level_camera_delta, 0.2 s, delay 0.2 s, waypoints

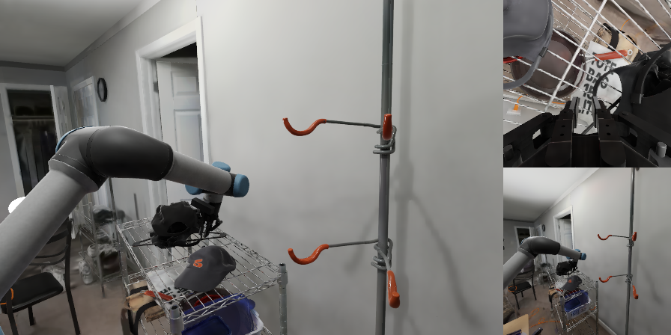R -213 426 1114, -32 93 17, -85 -36 39, 18. Camera 497, -1 15 99, 100 4 0

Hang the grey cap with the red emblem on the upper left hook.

R508508493503450486501
